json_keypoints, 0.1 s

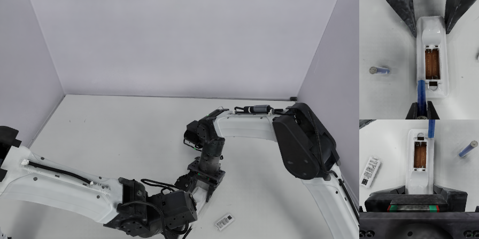R 241 -67 15, -42 19 -89, 50 87 -5, 50. L 147 10 60, 49 -28 -82, -53 -85 -3, 9. Camera -165 1 671, 76 0 -66, 1 -100 2
{"right": {"points": [291.0, -90.1, 122.2, 223.6, -97.8, 17.2, 258.6, -37.0, 13.7]}, "left": {"points": [87.5, 43.9, 159.0, 139.2, -2.1, 59.9, 154.5, 22.4, 60.8]}}

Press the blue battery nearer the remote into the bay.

{"right": {"points": [292.0, -86.9, 120.9, 227.2, -89.5, 15.6, 256.8, -37.7, 13.0]}, "left": {"points": [85.9, 38.9, 156.6, 149.0, -12.9, 68.1, 160.3, 4.9, 68.2]}}
